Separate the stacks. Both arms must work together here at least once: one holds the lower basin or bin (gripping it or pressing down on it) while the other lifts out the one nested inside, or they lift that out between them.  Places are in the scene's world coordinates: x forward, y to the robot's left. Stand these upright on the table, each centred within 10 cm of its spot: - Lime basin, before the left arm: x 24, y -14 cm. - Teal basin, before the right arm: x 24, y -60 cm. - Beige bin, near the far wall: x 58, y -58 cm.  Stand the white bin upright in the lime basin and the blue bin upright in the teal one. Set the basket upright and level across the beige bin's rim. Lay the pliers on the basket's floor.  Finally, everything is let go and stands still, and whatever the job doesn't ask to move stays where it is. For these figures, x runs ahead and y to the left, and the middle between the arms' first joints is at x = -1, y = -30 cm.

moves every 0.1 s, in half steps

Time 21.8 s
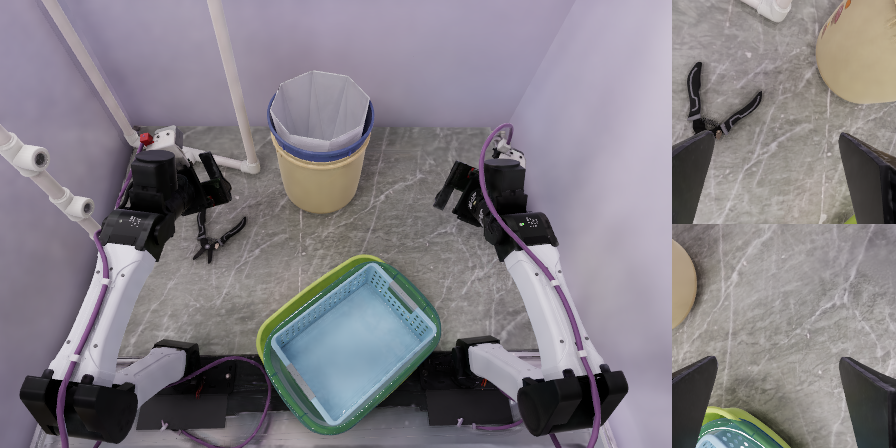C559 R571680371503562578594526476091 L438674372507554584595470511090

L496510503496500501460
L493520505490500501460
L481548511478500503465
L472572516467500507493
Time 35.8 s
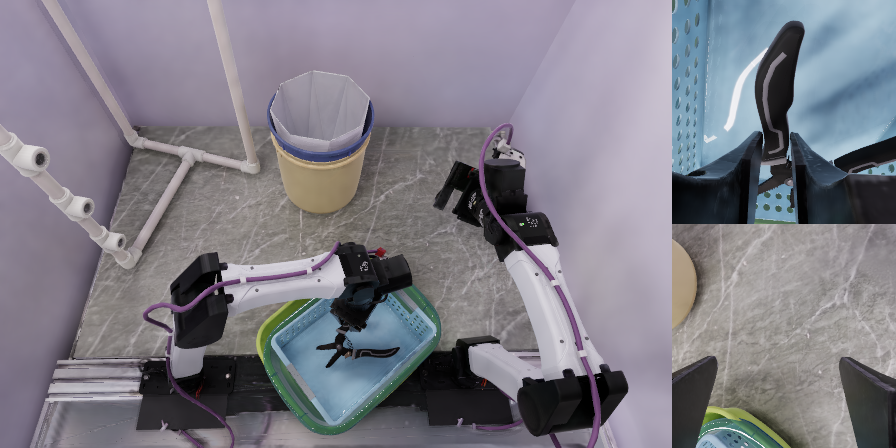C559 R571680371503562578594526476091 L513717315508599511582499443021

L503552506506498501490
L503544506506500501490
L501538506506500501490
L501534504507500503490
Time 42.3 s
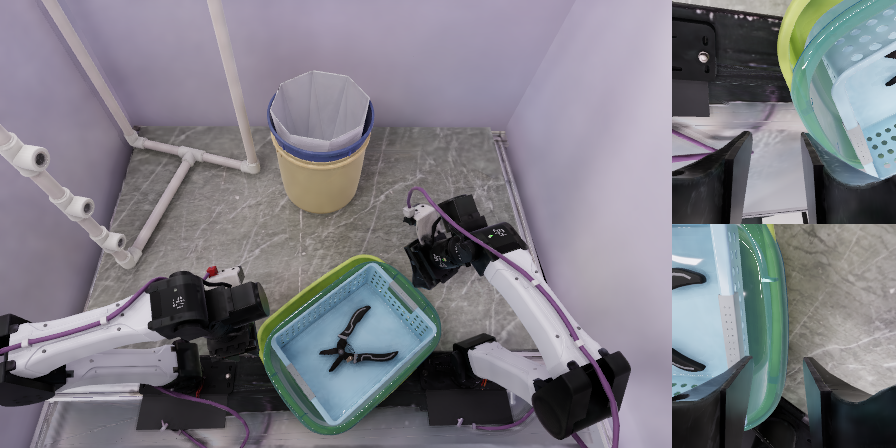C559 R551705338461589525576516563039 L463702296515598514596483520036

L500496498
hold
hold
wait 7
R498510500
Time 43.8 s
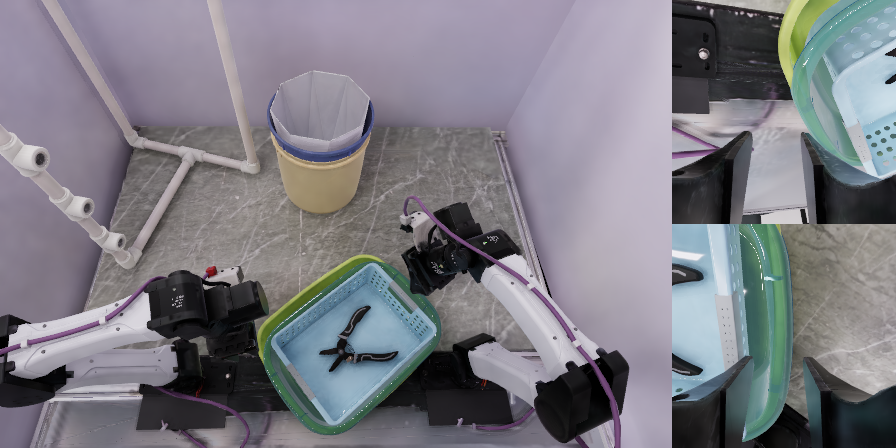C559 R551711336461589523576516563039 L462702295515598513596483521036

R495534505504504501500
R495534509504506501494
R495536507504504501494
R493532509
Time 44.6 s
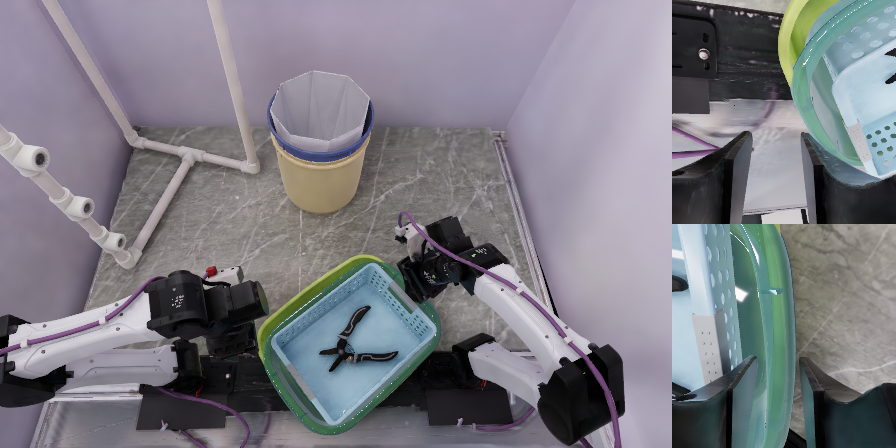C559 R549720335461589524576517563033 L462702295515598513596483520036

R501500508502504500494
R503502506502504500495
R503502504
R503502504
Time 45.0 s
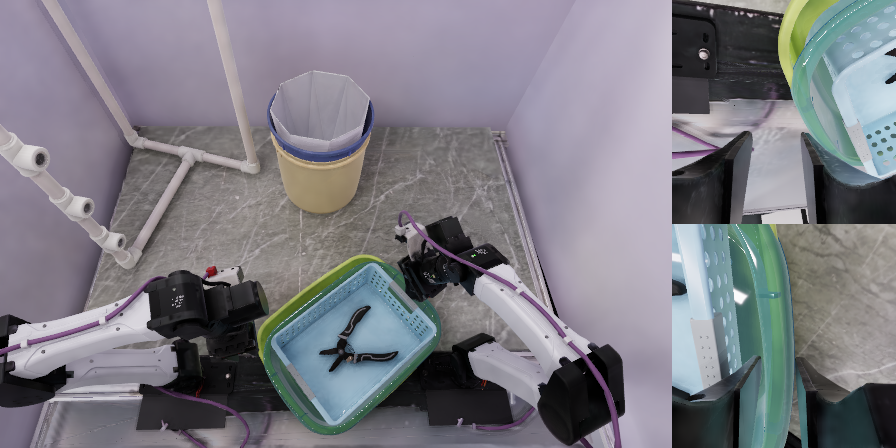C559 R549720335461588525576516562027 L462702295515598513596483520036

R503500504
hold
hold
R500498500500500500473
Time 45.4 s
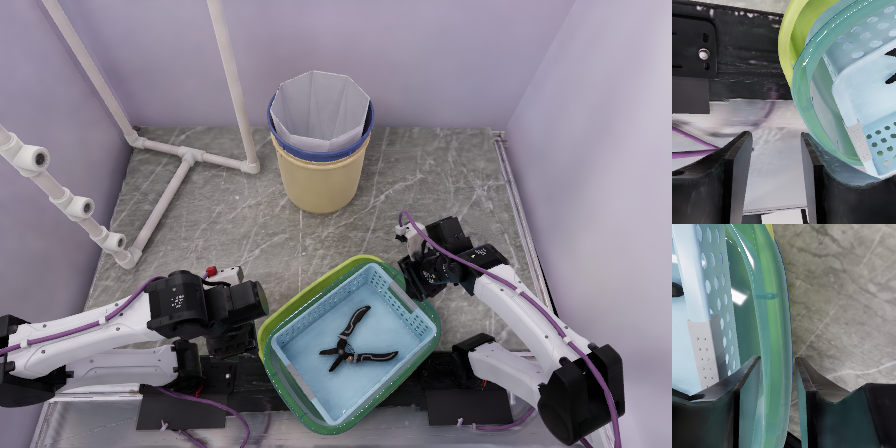C559 R549720336461588526577516562023 L462702295515598513596483520036

R500500500500500500473
R500500500500500500482
R502500502500500500482
R503500493500504500482
R504500487500508500490
R508500471500516498490
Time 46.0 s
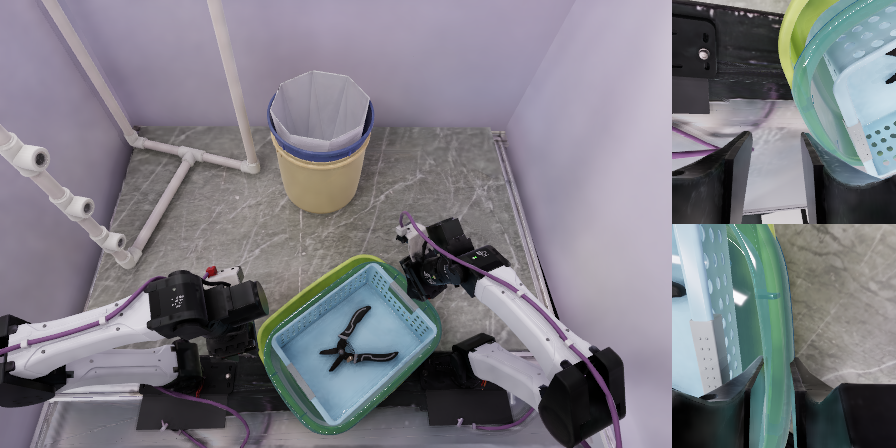C559 R550720335461588527578516561019 L462702295515598513596483520036

R512500460498526498490
R511500450496534501490
R512500444494540501490
R510500444494542501490
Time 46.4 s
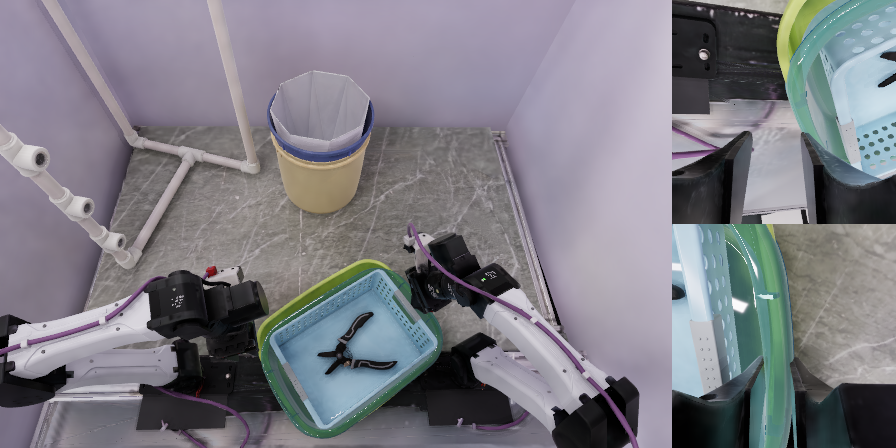C559 R551720328465588533584514552019 L462702295515598513596483520036

R508500444494544501490
R506502459492536501490
R508504458490536500490
R507504463490534500490
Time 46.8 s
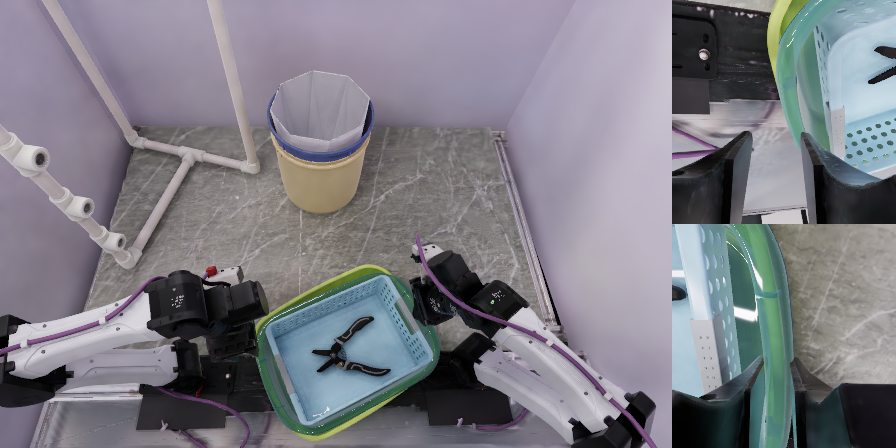C559 R552719322469587538591514540019 L462702296515598513596483520036

R503502463492532501490
R504502473494526501490
R505502479494526501490
R504500483496526501490
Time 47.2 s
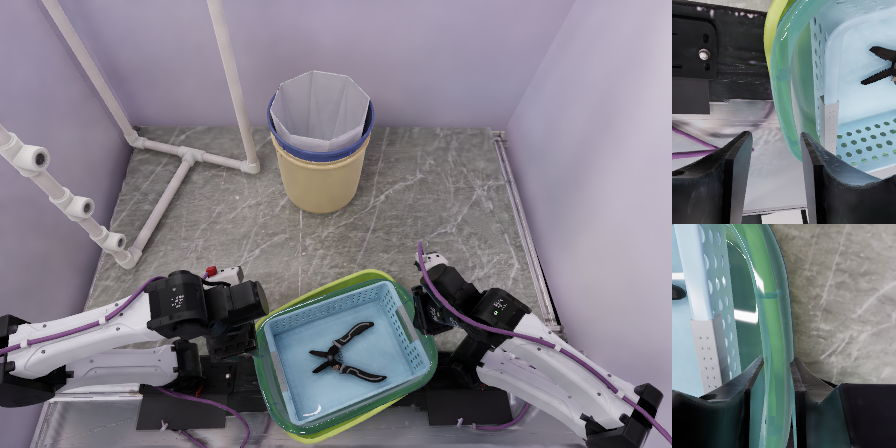C559 R552720318472588539593515533019 L462702296515598513596483520036

R500498484496526503490
R501498482498526502490
R502498484498526502490
R502496488498524502490
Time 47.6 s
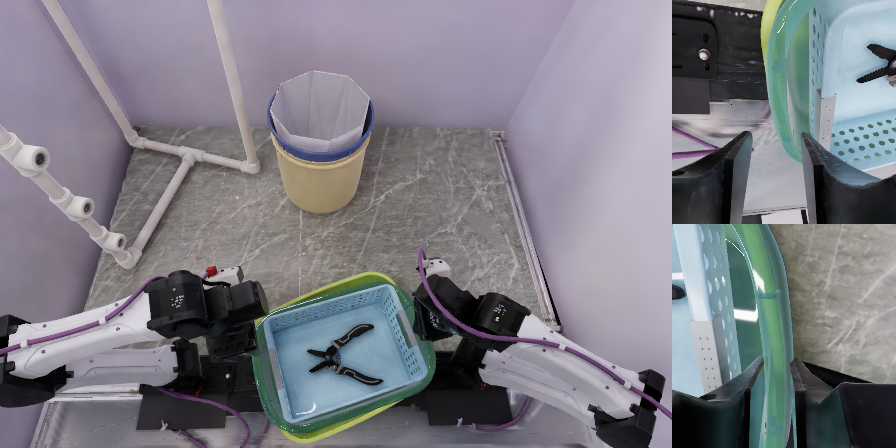C559 R552720315475588541595515527019 L462702296515598513596483520036

R501496494498520502490
R502496498498518502490
R502496500496516503490
R502496500496514503490
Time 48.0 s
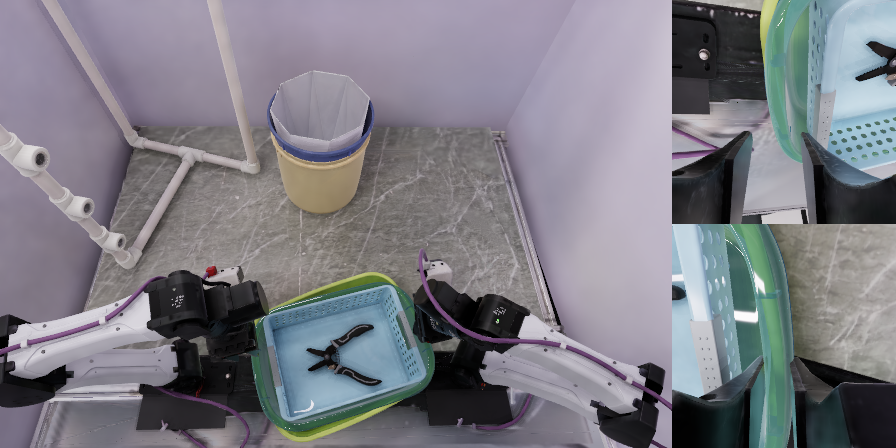C559 R551720314476588541596515525019 L462702296515598513596483520036

R502496502498514500490
R502496500498512500490
R502496500498512500490
R502496502498510500490
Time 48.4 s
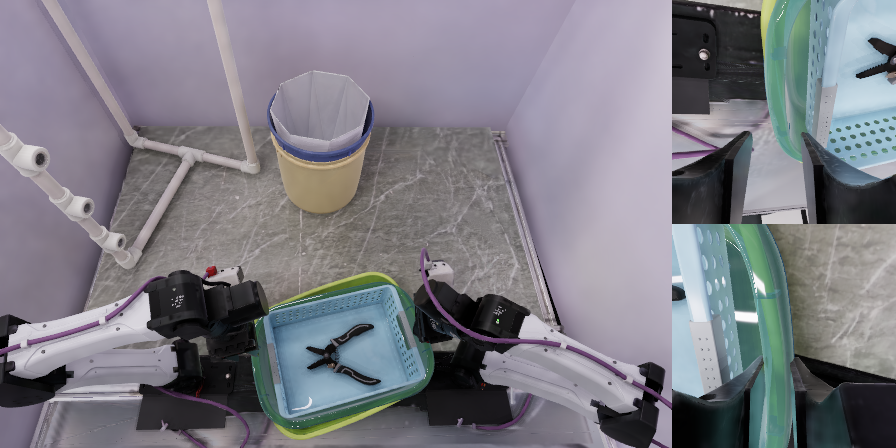C559 R551720314476588541596516521019 L462702296515598513596483520036

R503496504500506500490
R503496504
R500498502
R501498504
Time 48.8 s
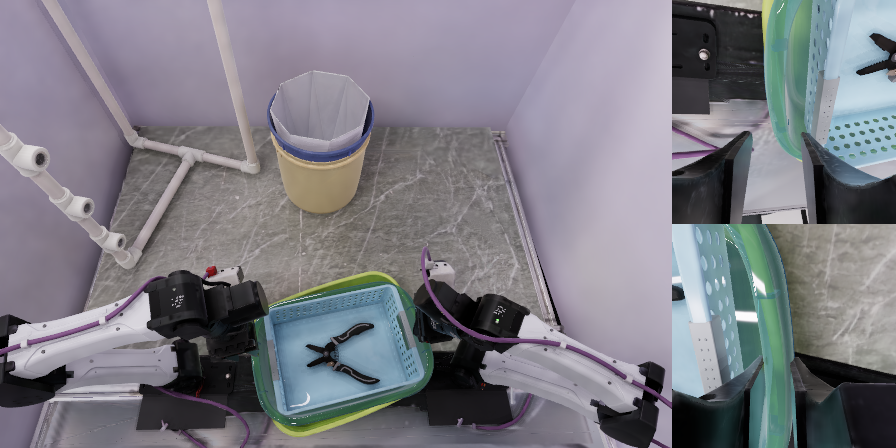C559 R551720314477588541597517519019 L462702296515598513596483520036

R501498504
R501498504 L501510492500498498500
R501498504 L504520485502496498500
R501498504 L507534481502494498500
R501498504 L507548481500492500500
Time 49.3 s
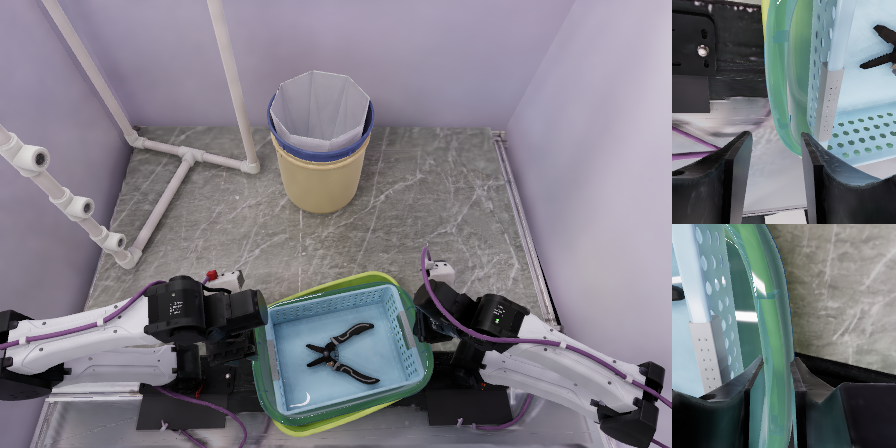C559 R551720314477588541597517519019 L462703293515598513597482519036

L511556490500490500500
R501498504 L514554498500490498500
R501498504 L516552502501492496500
R501498504 L517550504501494496500
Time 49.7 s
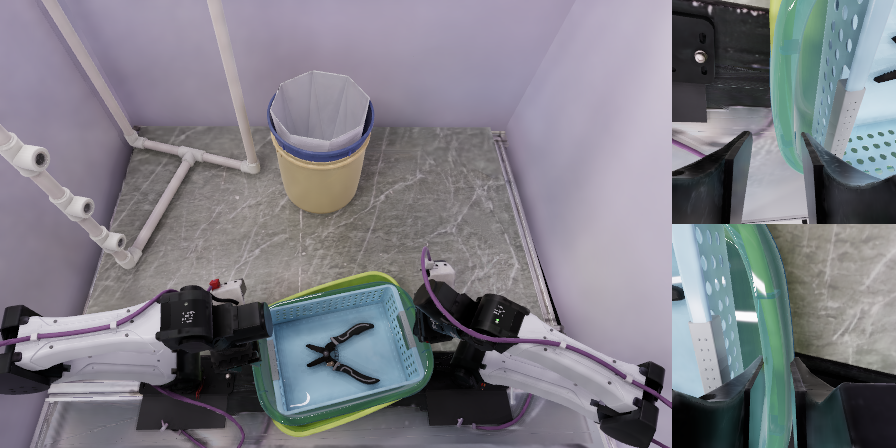C559 R551720314477588541597516519019 L463710292513598514596484522036

L517548504501496496500
L515546504
L512540502
L512536502
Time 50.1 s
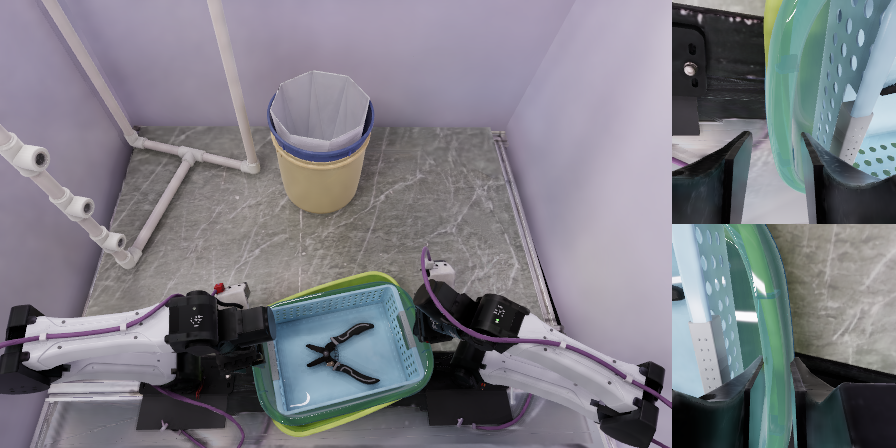C559 R551720314477588541597516519019 L464715293514598514596483522036

L510534502
L508534501
L504530501
L504524501
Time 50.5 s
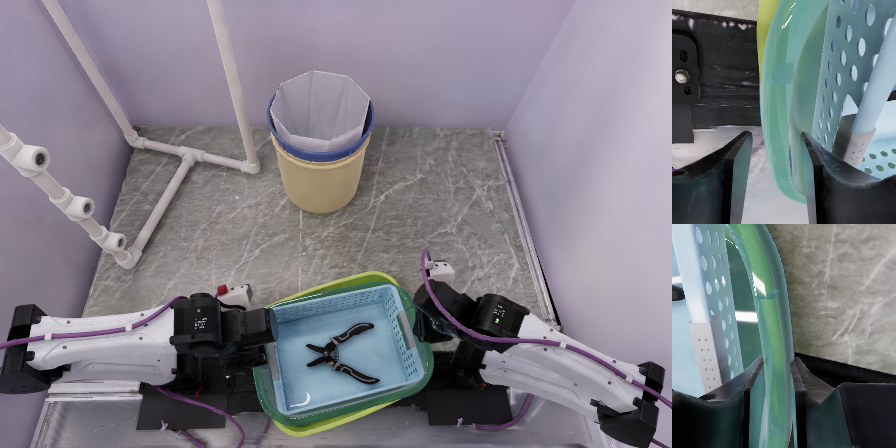C559 R552720314477588541597516519019 L465717293515598514596482522036

L502520500
L500518500500496500491
L498518500500496502491
L498518500500496502493
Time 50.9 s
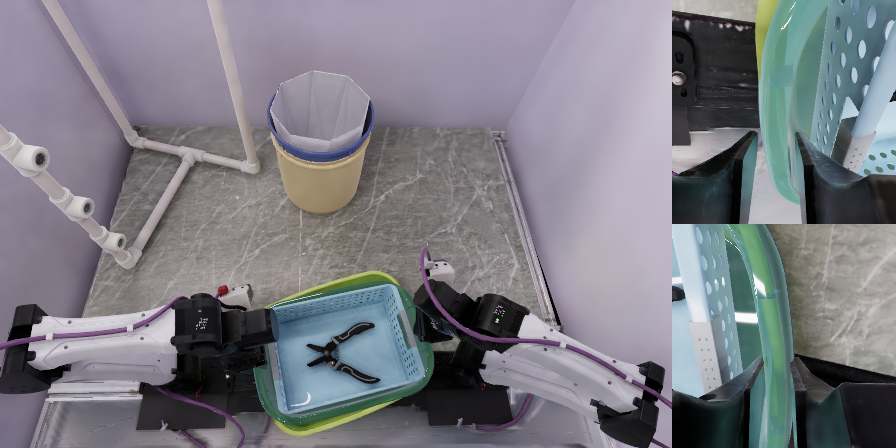C559 R552720314478588542597515520019 L466718293515598514596482523028

L498514498
L500510498
L502504500
hold
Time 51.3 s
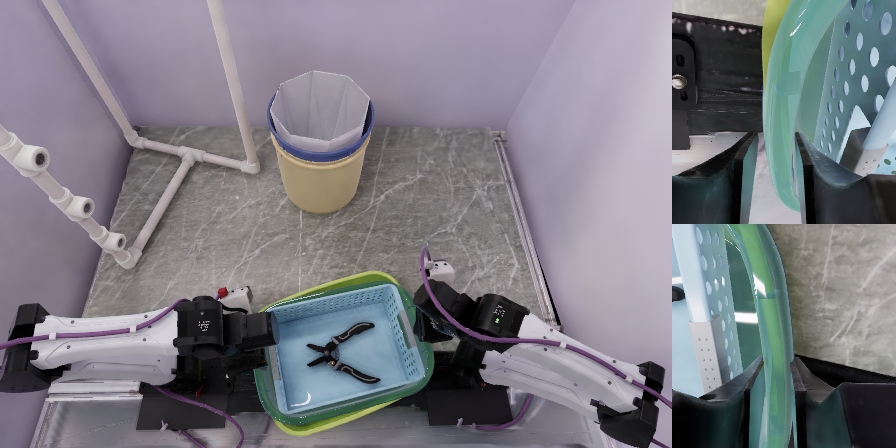C559 R552720314478588542597515520019 L466719293515598515596482523028

hold
L498500500500500500473
L498500500500500500473
L496500501498500500482
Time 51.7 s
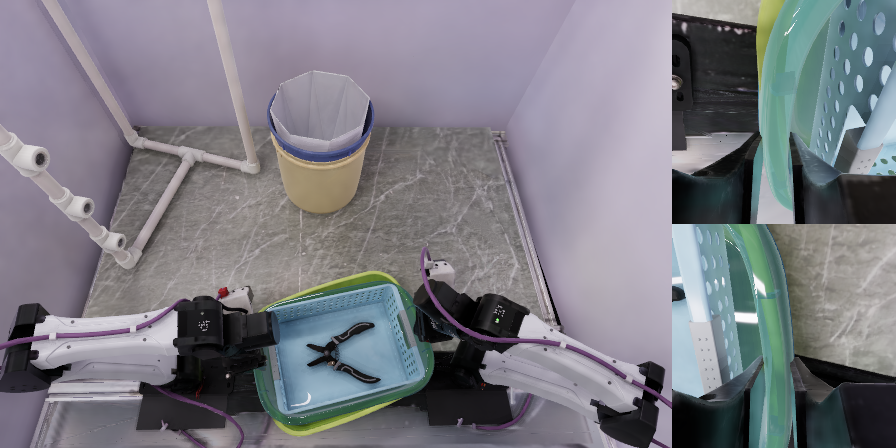C559 R552720314478588542597515520019 L466719293516598515595481524019

L496502499498502502482
R498494498 L496496499498502502482
R498488498 L496490499
R498488498 L496488499
R498488500 L498488498
R498494498 L498490498
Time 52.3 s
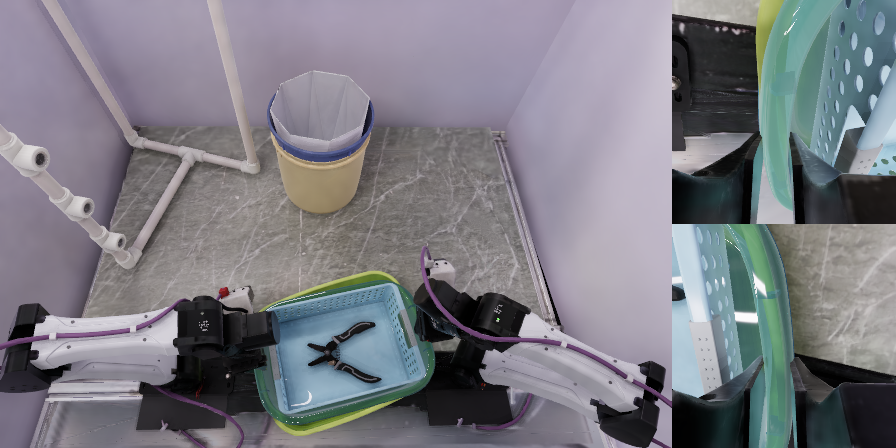C559 R552719314478588542597514520019 L466719293516598515595481523019

R496494499 L496490499
R496496499 L496488499
R496496499 L495490497
R496496499 L495488497
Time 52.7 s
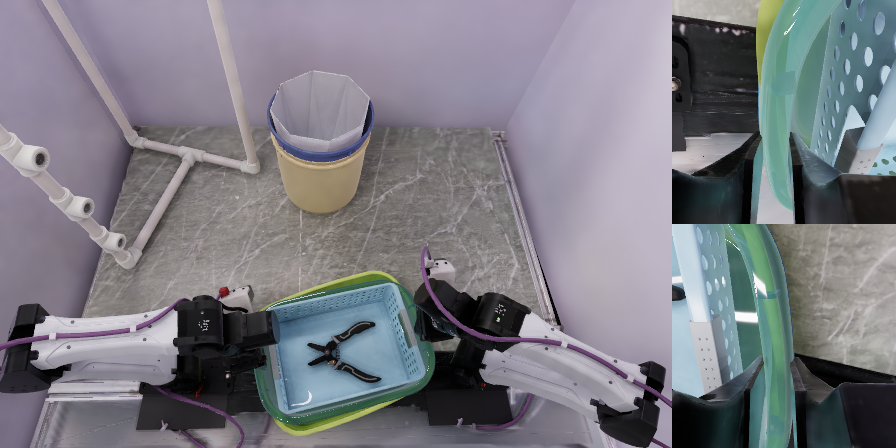C559 R552719314478588542597515520019 L466719293516598515595481523019

R496496499 L497490496
L497492496
L497496496
R497502496 L499498496
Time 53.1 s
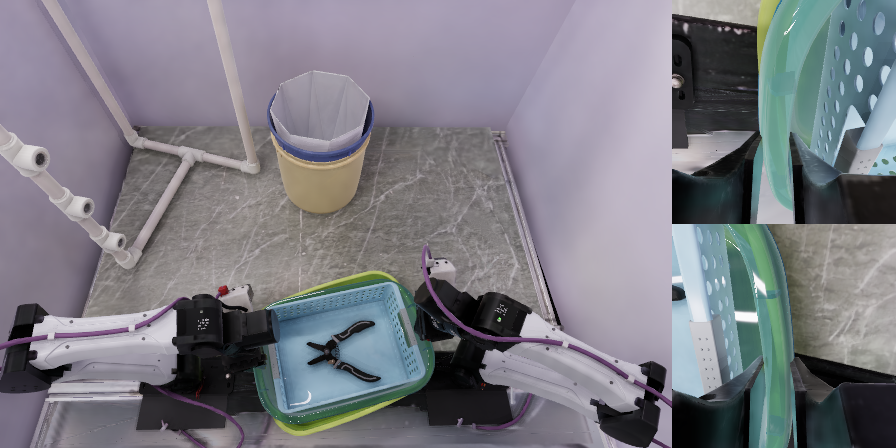C559 R552718314478588542597515520019 L466718293515598515595481523019

R497502496 L499500496
R499502496
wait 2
R499502496
R499502496
R497502509 L496500511
R495502519498502500490 L494500525
R490502544498504500490 L488500552500504500490
R485502565 L485502575
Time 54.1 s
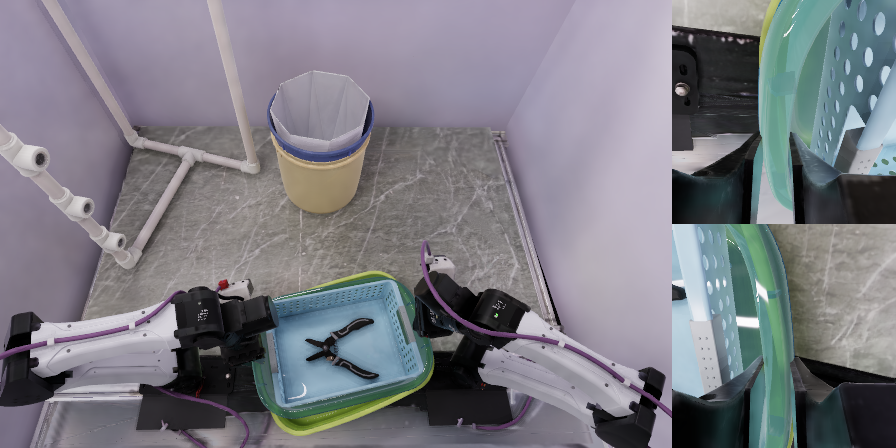C559 R551718317477589541597517518019 L465718297515598513596482522019

R488500558 L488502567
R489498564504502497490 L489500572506506499490
R490498568506502497490 L489500578506508499490
R495498561504504497490 L493498574506508497490
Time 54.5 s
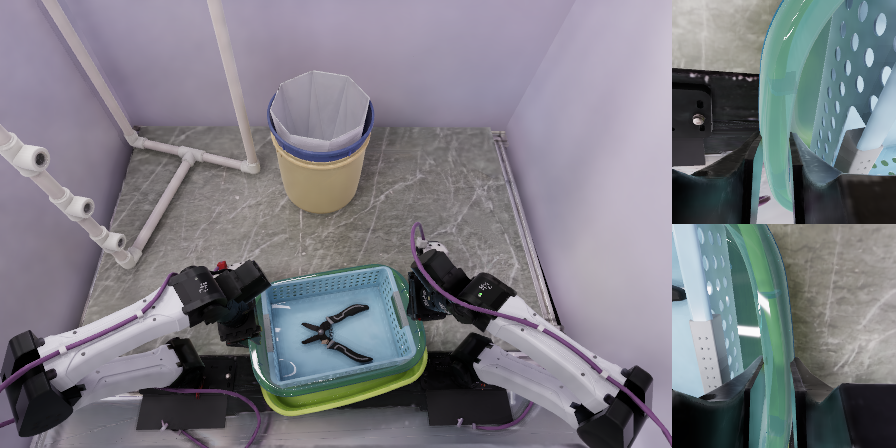C559 R549719325478589539597517516019 L462718307515598510596483521019

R492496570506504499490 L490500582508508499490
R491496574506504497490 L491500586508508497490
R495496563506504497490 L493498578510508497490
R493494572508504497490 L493500586510508497490
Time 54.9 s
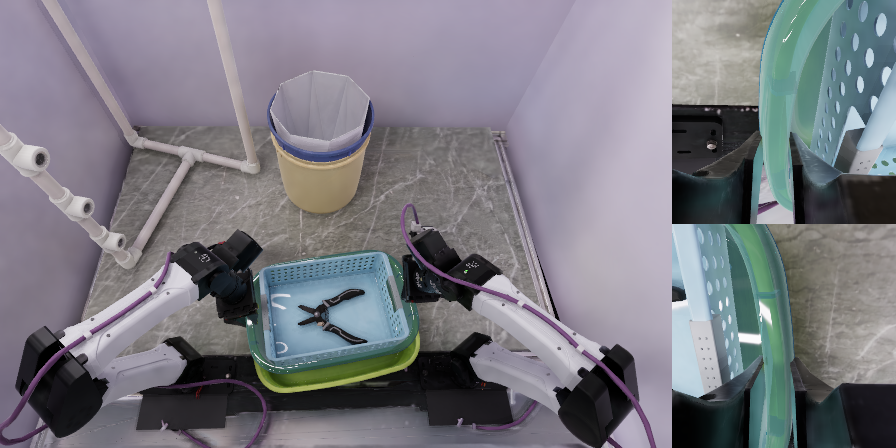C559 R546719334479590539598516513019 L460718317516598509597483520019

R493496574508504499490 L493498590512508498490
R496496567506504497490 L494498582510508499490
R491494574508504499490 L489498591512508498490
R487494575508504499490 L484498593512508498490
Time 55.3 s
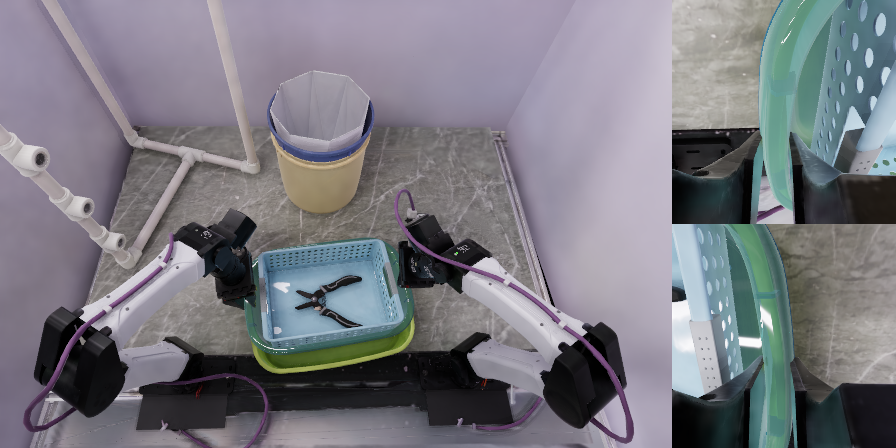C559 R545719342481590539598516511019 L458718327516598507597483517019

R488494567508504499490 L486498585512506498490
R473494565508506499490 L472498583512508498490
R462494560508506499490 L460498581512508498490
R463494550508506499490 L462498570512508498490
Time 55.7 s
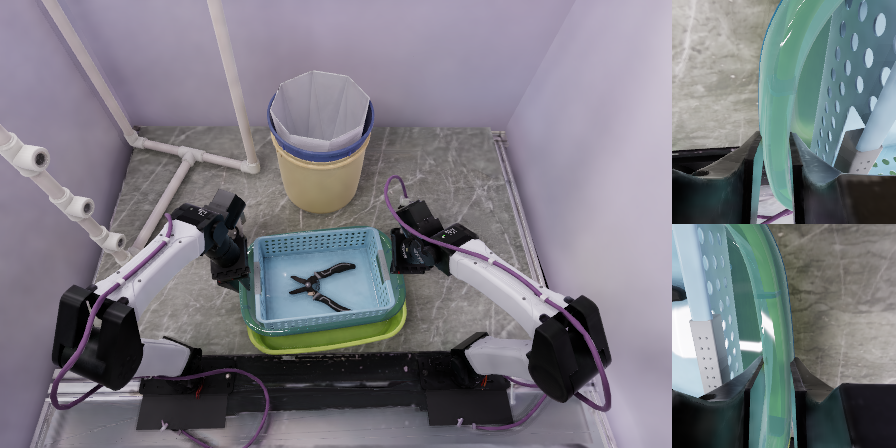C559 R540719350481590540598516510019 L453718337517598507597483515019

R451494540508510499490 L445498563514510498490
R441496525508512497490 L433498552512510498490
R446494518506510497490 L440498543512510498490
R440496515506512497490 L431496541510510500490
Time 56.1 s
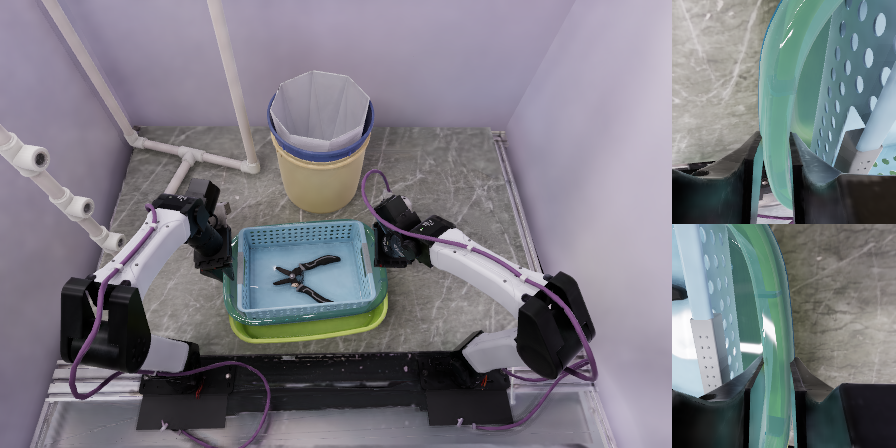C559 R531718353482589541598516508019 L443718342518598507598482512019

R437498509504514497490 L429496537512510500490
R444498506504512497490 L438496533510510500490
R437498513504508497490 L430498521510504500490
R434498520504502497490 L431498512508500501490
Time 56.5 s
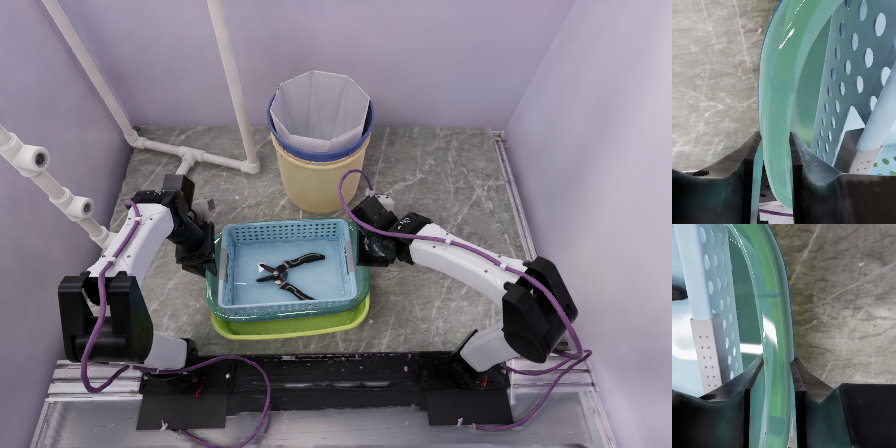C559 R521718354483589542599516507019 L433718344518598507598481511019

R445498522 L441498511510498500490
R438498532504494499490 L437498501508492501490
R439498535504490499490 L440498493508488501490
R446498534504490499490 L450498493508488501490
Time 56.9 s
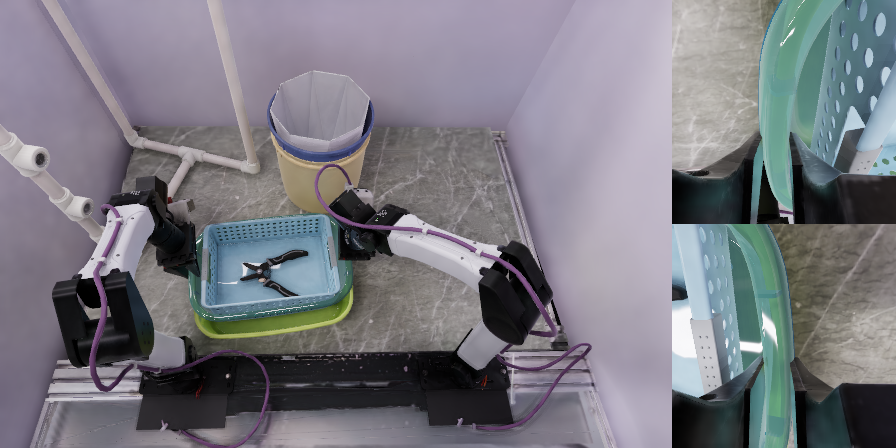C559 R510718357481589542598515512019 L423718344518598509597481516019

R458480529502492500490 L460480492508490501490
R474462518502494500490 L478460491506492501490
R487434508 L489434492506494501490
R492418503 L493414493506498501490
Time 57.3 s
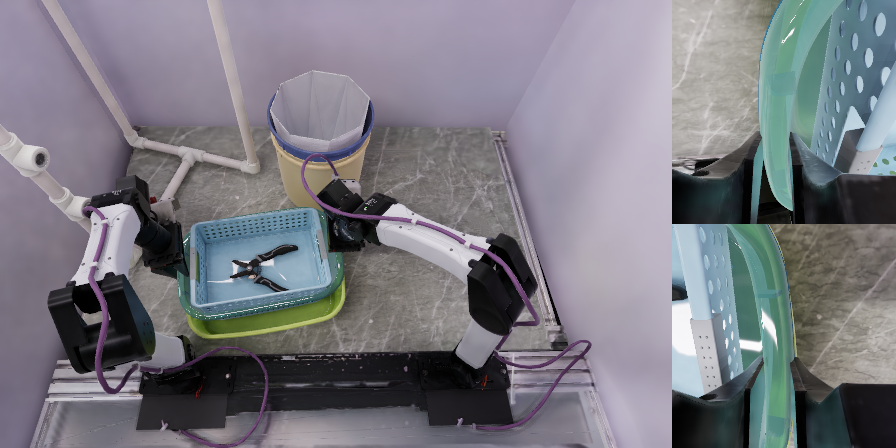C559 R506712360480589541598515516019 L419713342518598510596481520019

R497400492 L498394488506500501490
R504388483 L501384480
R509402480 L505400477
R511422478 L504420475
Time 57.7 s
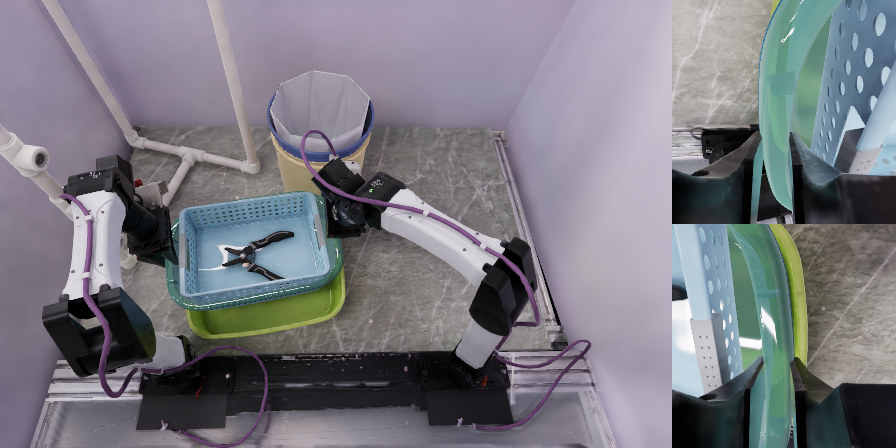C559 R504697360478588542597515517019 L418698342517598512596481520019

R513458480 L507456479
R512480484498504498490 L506478485
R511490490 L505488491
R509492495 L505490495
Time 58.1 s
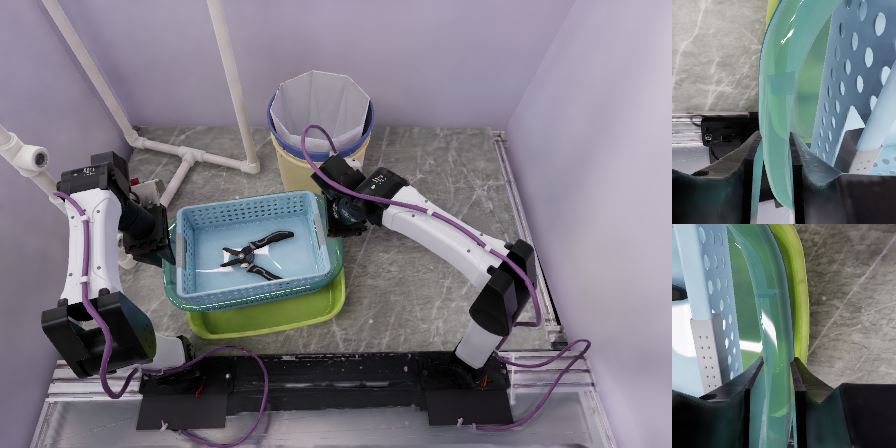C559 R505694359479589541597515517019 L418695340517598510596481521019

R510490497 L504490497506502501490
R510490497 L504490497506502501490
R510490497 L504490497506502501490
R510492499 L504492499506502501490
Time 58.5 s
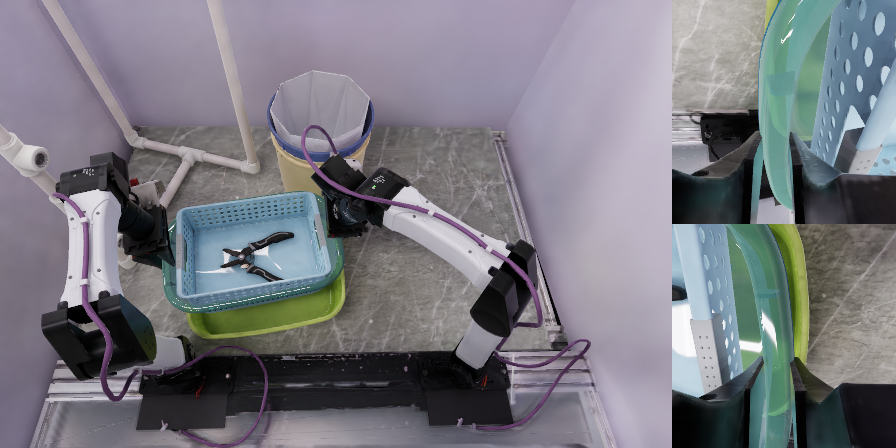C559 R505694358479589541597515517019 L419694339517598510596481521019

R508494501 L503494504
R505498503 L499498508
R503500504 L498502510
R503500504 L498502510
L498502510
L498502510
L499502508
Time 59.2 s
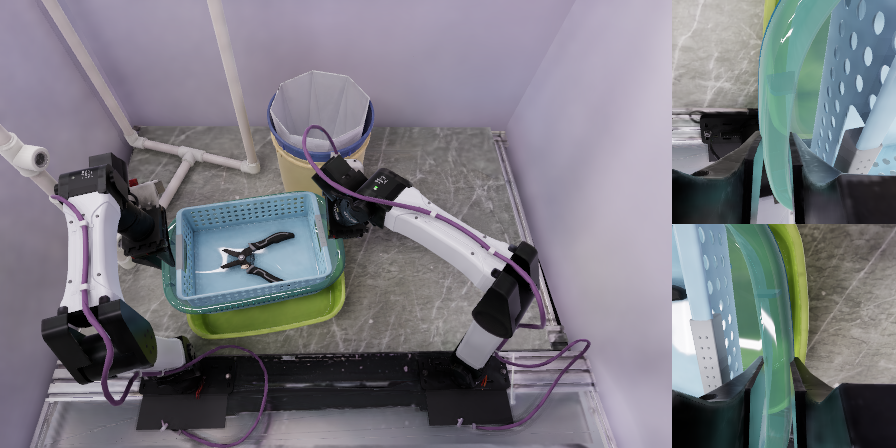C559 R505693357479589541597515517019 L419694339517598512596481520019

L499502506
L499502504
hold
hold
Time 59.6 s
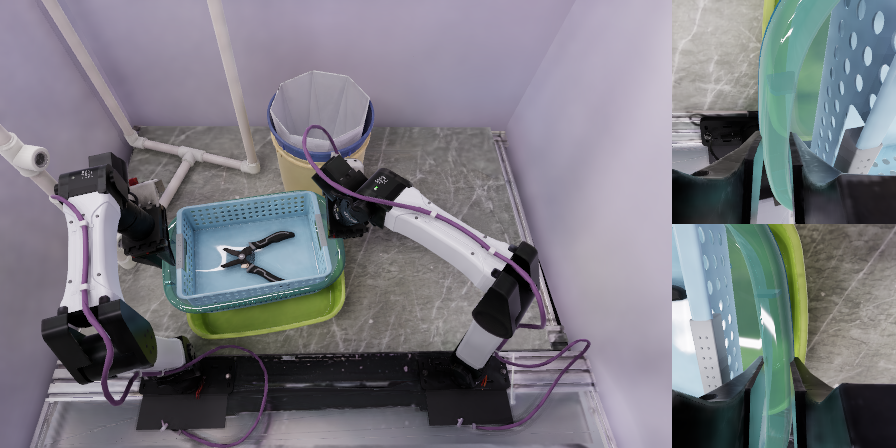C559 R505693357479589542597515517019 L419694339517598512596481520019

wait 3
R512502502 L512500498
R525502502 L526500496498498500490
R553502506498496498490 L556500494498496500490
R576504507498494500490 L579500488498492500490
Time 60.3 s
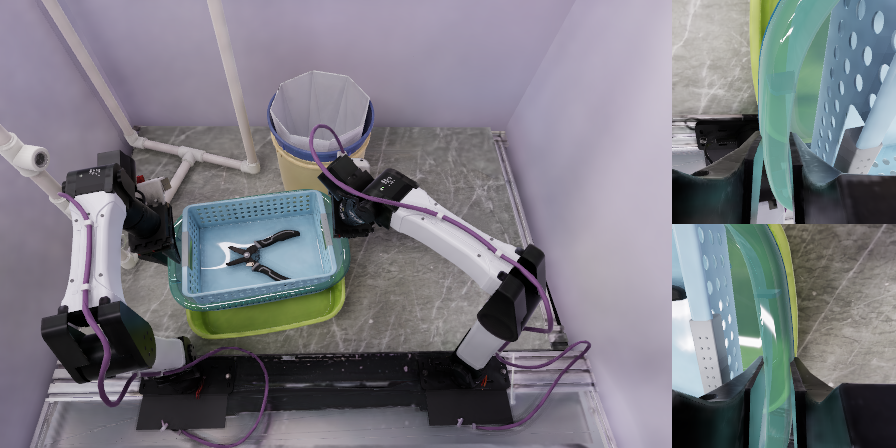C559 R510692358480588543598514515019 L423693341517598514596480518019

R576506509498490500490 L581500484498490500490
R576510505496488501490 L583504473496486501490
R572512507496484501490 L580506470492484501490
R576516511496484501490 L584510469490482503490
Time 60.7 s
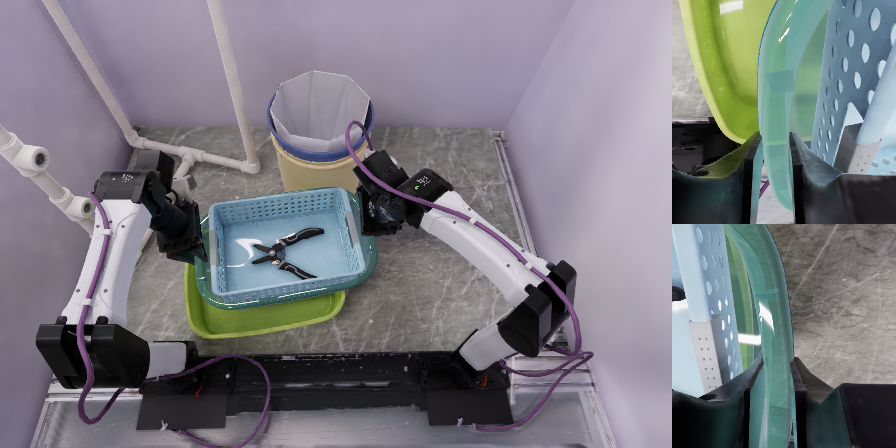C559 R524691359481588543598514515019 L437692341518597516596479518019

R554516508496484503490 L563510474490484503490
R552514510498484502490 L563510472492482503490
R554514512498482502490 L565510472492482503490
R567514512496482503490 L578508470492482503490
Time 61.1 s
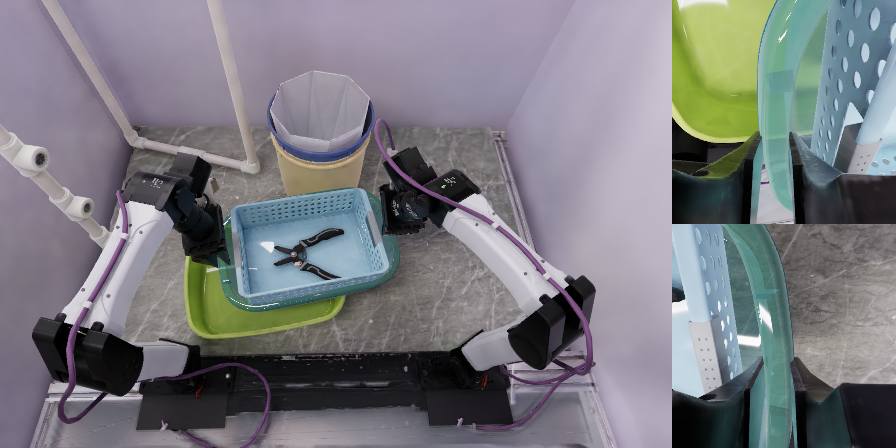C559 R535692359480589541597514518019 L449692339517597516596480521019

R550512511498484502490 L559510475492484503490
R550512513499484504490 L562510479492484503490
R553514514497482505490 L564510480492484503490
R567516518497482505490 L580508482493482505490
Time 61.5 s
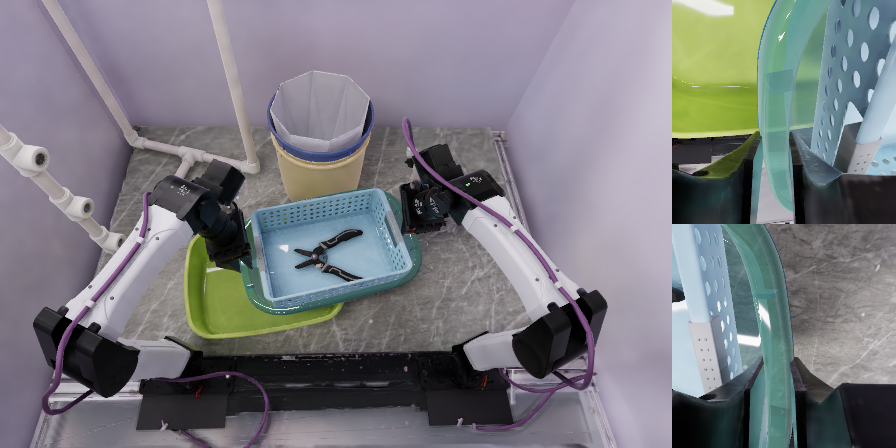C559 R546692360479589540597513521019 L461692337517597516595479524019

R549510517499484504490 L561506487495484505490
R547508519501484506490 L561502489497484505490
R548508521501480508490 L563502489497482507490
R560510525501480508490 L579500488497482507490
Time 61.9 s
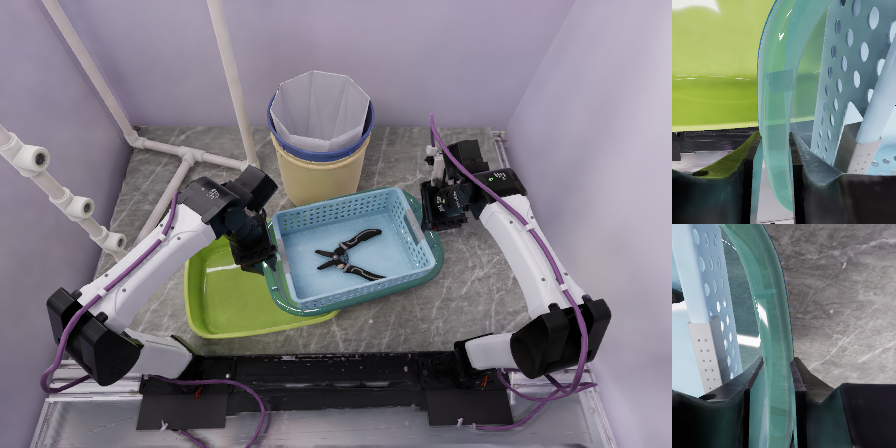C559 R557692362479590539596513523019 L472692336517597516594479528019

R546510521501482508490 L561502491497484507490
R542508524501480508490 L559504491497482505490
R543508528501478510490 L561502491499482504490
R556508534501476510490 L578500492499480506490
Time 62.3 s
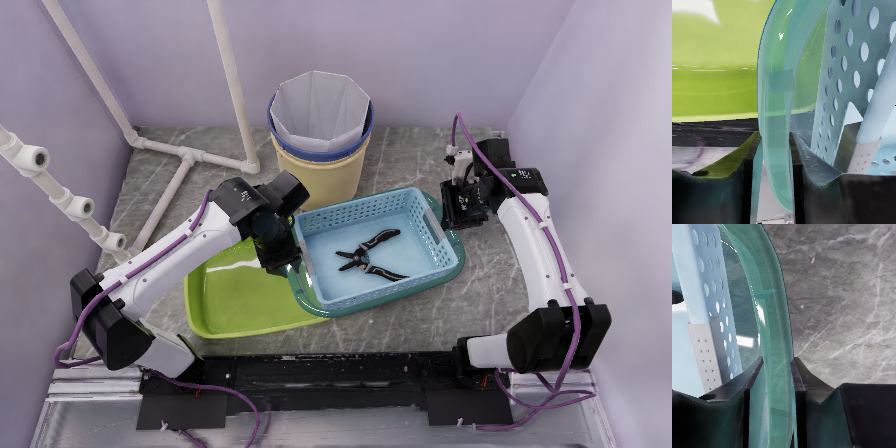C559 R568692363478590538596513525019 L484692335516597516593480530019

R540506535501476510490 L560502493499480506490
R538502539503476510490 L560502495499478506490
R536500541503474510490 L562500495501478506490
R551500543504474512490 L580498496501478504490
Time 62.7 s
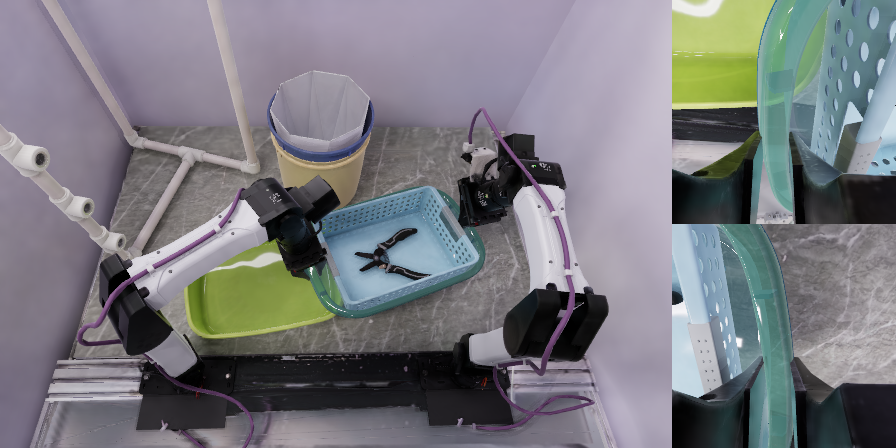C559 R578693366477590536595513529019 L495692334515598515592481535019

R538502539503476510490 L562504497501480506490
R536504535504474512490 L562506495501480506490
R536504537502474512490 L564502494503478506490
R547502542504472514490 L580500496503478504490
